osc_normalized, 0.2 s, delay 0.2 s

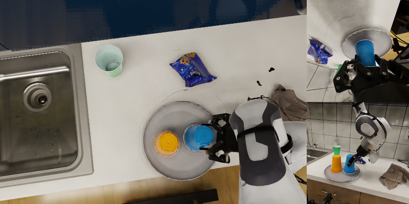R 454 -140 84, 14 54 -83, -96 26 0, 69. Camera 441 23 907, 18 -3 -98, -14 -99 0

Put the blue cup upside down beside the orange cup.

[0.000, 0.000, -0.006, 0.000, 0.000, 0.000, -0.58]
